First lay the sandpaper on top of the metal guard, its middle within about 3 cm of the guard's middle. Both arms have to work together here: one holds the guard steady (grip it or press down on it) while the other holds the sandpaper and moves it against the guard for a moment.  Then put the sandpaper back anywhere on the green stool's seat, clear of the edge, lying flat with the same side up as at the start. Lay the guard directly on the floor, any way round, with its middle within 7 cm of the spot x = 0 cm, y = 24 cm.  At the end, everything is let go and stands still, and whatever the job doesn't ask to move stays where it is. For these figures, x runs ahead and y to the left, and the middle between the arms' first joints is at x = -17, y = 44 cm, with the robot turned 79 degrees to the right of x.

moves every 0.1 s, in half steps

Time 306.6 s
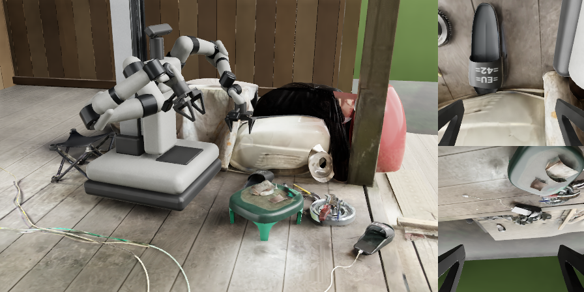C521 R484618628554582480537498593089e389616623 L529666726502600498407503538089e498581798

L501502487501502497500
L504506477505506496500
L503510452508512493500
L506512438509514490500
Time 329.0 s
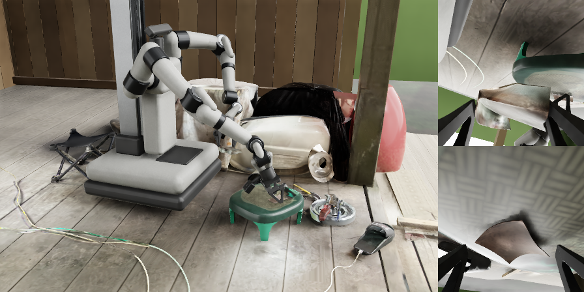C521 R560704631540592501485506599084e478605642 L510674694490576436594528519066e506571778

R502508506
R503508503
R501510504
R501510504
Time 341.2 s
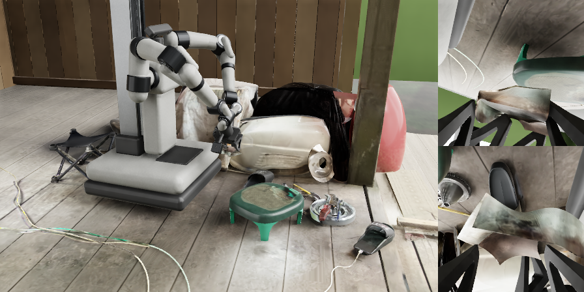C521 R517672687527587541416501554063e460566632 L510674694490576436594528519066e506571778

R499502496
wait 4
R500502500
R500506500
R499506498
R500506500
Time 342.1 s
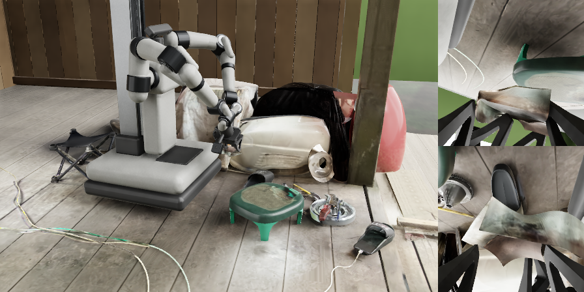C521 R518672686528587540417501555063e460567632 L510674694490576436594528519066e506571778

R496508501
R498508501
R497508503
R500500500
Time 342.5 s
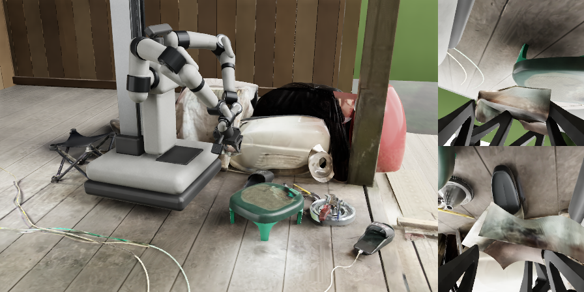C521 R518673686528587540417501555063e460567632 L510674694490577436594528519066e506571778

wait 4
R500500500
R500500500500500500495
R499500503500500500495
R497500503500500500490
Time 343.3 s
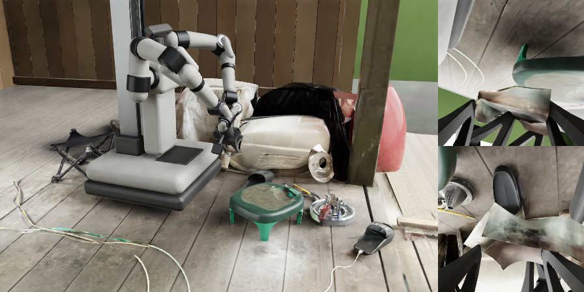C521 R518673685528587540417502556056e460567632 L510674694490577436594528519066e506571778

R499500503500500500490
R501500502500500500490
R499500503500500500490
R499500503500500500490
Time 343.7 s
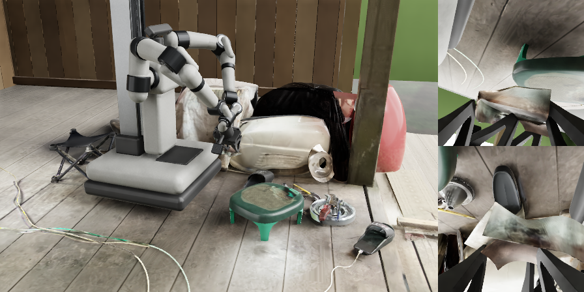C521 R518673685528587539417502556047e460567632 L510674695490577436594528519066e506571778

R500500500500500500495
R500500500500500500495
R500500500500500500495
R500500500500500500505
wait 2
R501492502
R501486504
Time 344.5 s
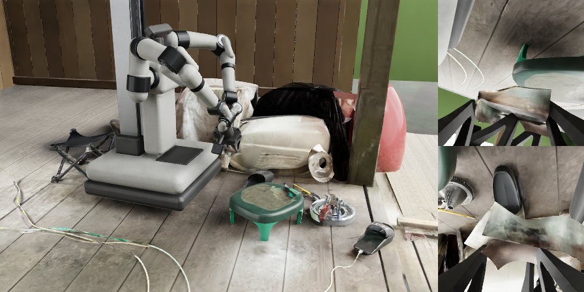C521 R518673686528587540417501555047e460566632 L510674695490577436594528519066e506571778

R503472503
R506462498500504500500
R515460473500510500500 Le499512513
R517468450498516501500 Le499512515
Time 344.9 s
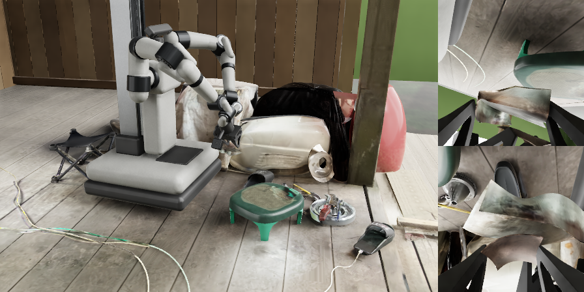C521 R519667684529588539419501558047e458563632 L510673692490575435594528518066e506572779

R517484432499520503500 L499508509503494501490
R522494423498522501500 L499512513507490502490
R520500424498522501500 L504504505504490500490
R523510431499520503500 L507502502504486500490
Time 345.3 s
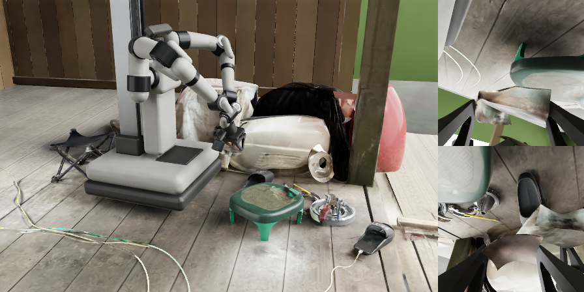C521 R523666669534588532427503569047e454562629 L511674694493577437593528524066e505572780

R529520435499522503500 L510502505506482500490
R530524439499522503500 L508502505508482499490
R534530450499522503500 L510502505508478499490
R544536453496522501500 L515502505510476498490
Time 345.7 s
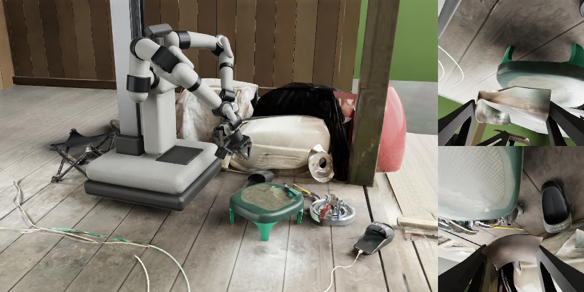C521 R529671657537589525439503579047e455567628 L512675695502581441589526539066e505572781

R545540461498522501500 L515502505510476498490
R528526478501514502500e515534494 L511496500506486498490
R527530477499514503500 L511496500504486499490
R541538467496518501500 L514498503507480497490
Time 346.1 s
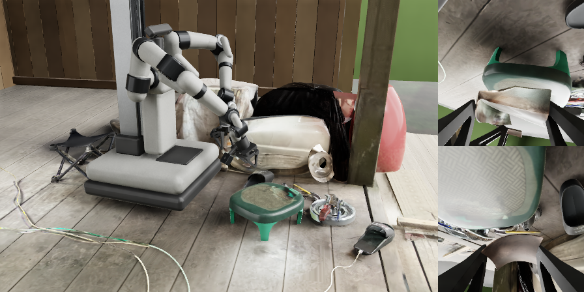C521 R537678651539590520448503586047e460574628 L514676696510584446583523551066e504571781

R547548456496522501500 L514498503507478497490
R531532480501514502500 L510496498504486499490
R530532482499512503500 L513496499506484498490
R539540472498518501500 L515498501507478497490
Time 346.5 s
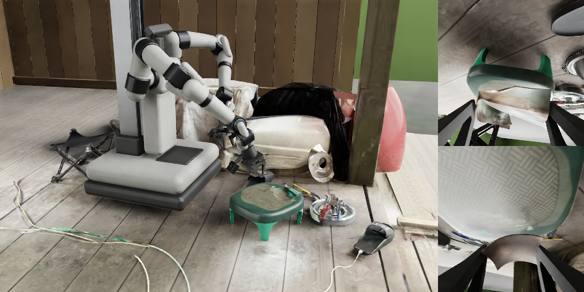C521 R544685644540591514458504591047e465582630 L515677698517587453576519562066e504571782

R547544467498522501500 L515496499506476498490
R536556471499518503500 L519498499507470497490
R536558477499516503500 L519500504510466498490
R521540492501508502500 L511498500506480500490
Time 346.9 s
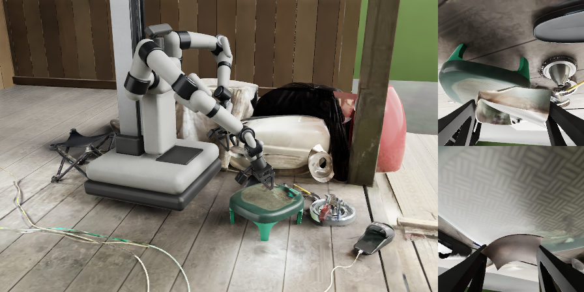C521 R552695637541591507471506595047e471592634 L519678699527589464562513577066e504572782

R506536504e507536508 L510500498504478500490
R505540502502502499500e507540506 L513504501506468500490
R501540497 L504508500505464502490
R496536500 L501510502503464503490
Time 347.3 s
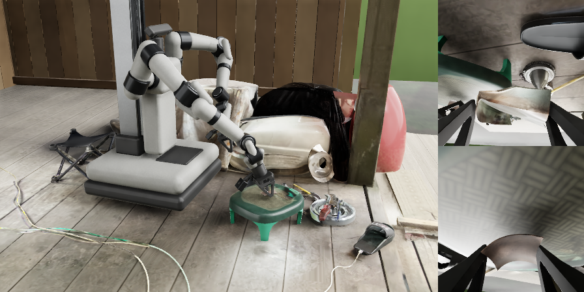C521 R552703637540591507472505596047e473599635 L521679701533591475543509590066e506575781

R503518501 L499514503501464504490
R506506504 L499516503500462504490
R507498502502500499509 L497516503500462506490
R507496502 L497516503500462506490
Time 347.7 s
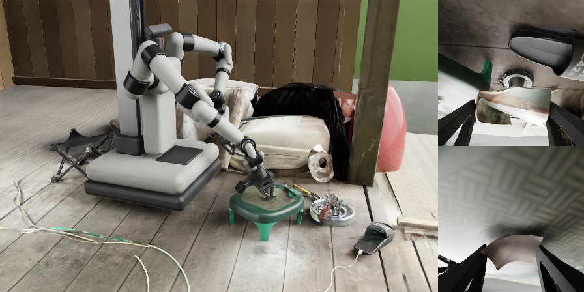C521 R552705638540591507472505596047e473600636 L521683703536592486516508598066e508581780

R504492499500500500514 L496516501500464506490
R502488499500498500514 L494516502500464506490
R497472497500500500519 L494516502500462506490
R495454498502500499512 L496516501500462506490
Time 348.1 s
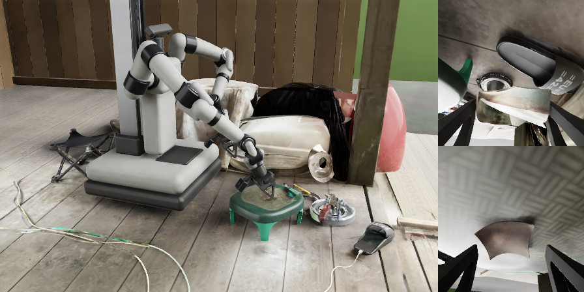C521 R552702640540591509471503595067e473598635 L521687705535594497489507599066e509588779

R484438480499502498507 L494516502500466506490
R476432471 L497514503500468504490
R478442472 L499510503501476504490
R478442472e463460469 L498512501501474504490
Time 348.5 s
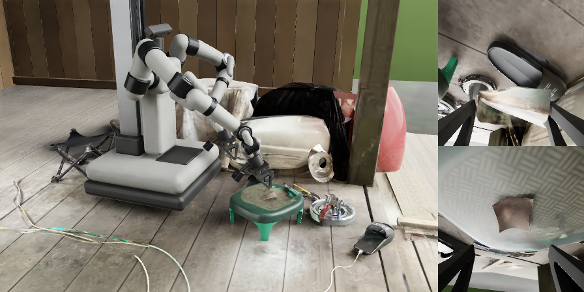C521 R548690637540591509471504596071e467588629 L519689706532595505469506595066e511594777

R468442474e458456469 L501514502500468504490
R479456474 L501512502500476504490
R486466473 L500514504500474504490
R483472485 L500518506501466504490
